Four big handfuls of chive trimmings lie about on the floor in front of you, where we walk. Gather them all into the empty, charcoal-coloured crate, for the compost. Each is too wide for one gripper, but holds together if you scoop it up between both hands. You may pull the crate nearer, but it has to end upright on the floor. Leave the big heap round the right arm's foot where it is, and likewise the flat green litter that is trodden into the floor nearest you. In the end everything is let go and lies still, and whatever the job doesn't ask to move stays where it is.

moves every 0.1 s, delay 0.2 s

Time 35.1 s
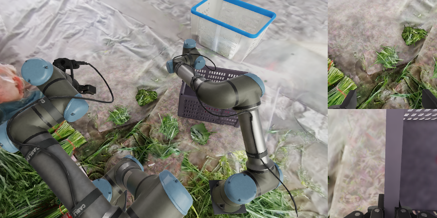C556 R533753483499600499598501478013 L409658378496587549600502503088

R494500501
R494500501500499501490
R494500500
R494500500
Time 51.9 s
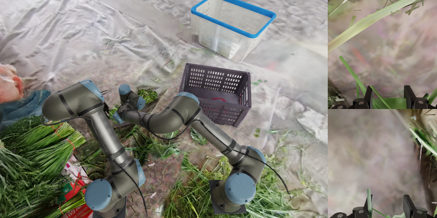C556 R428804441495600499505499400045 L392803438536593501494501600045

R505469498 L513471500
R522464496 L529466498
R534463494 L542464497501501500500
R545462492501501501500 L553463495
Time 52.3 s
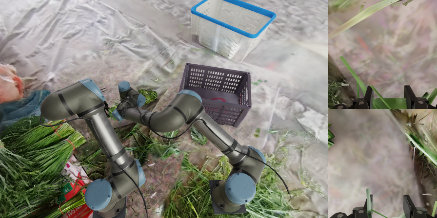C556 R431794440495600499505499400045 L396794438536593501494501600045

R546461493 L554464495501502500500
R550461493501502500500 L555464496
R551462494 L554463496500502499500
R551463493500502500500 L554463495
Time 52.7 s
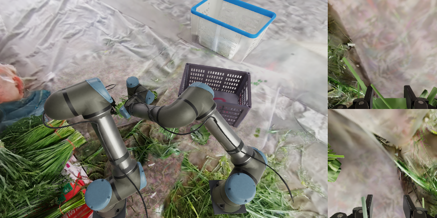C556 R449781437494600499504500400045 L415781436536593501496501600045

R552463493 L553463495
R552463493 L554463495501501500500
R552463493501501501500 L553463495
R552464493 L553464495501502500500
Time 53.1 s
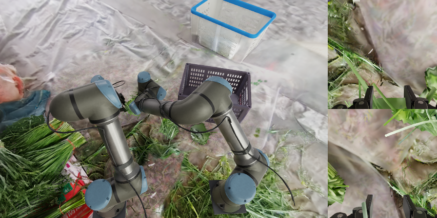C556 R468768435495600499503499400045 L435769434537593500497501600045

R552464492500502500500 L553464495
R552463493 L554463495
R552464492500502500500 L553462495501501500500
R552464493 L553463495
